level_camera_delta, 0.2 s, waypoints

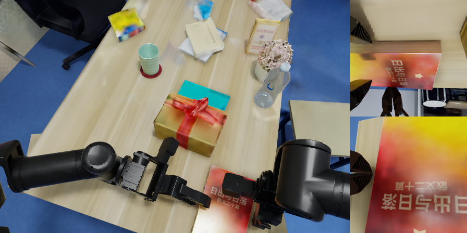R 241 722 31, 2 96 -28, 34 25 90, 0. L 78 704 83, 75 61 -25, 58 -79 -20, 58. Camera 750, 0 89 46, 100 0 0

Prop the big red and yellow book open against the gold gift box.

R495506499499500500500 L503505497499500500499
